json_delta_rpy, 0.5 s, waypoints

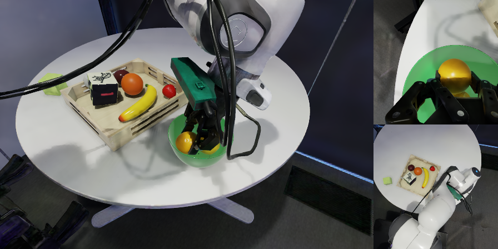R 532 -267 56, -33 29 -90, 64 77 2, 54. Camera 246 -438 444, 60 38 -70, 54 -84 1

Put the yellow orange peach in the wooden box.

{"arm": {"position": {"x": 38.8, "y": 71.3, "z": 107.0}, "rotation": {"roll": -3.5, "pitch": -5.6, "yaw": 9.7}, "grip": 0.16}}
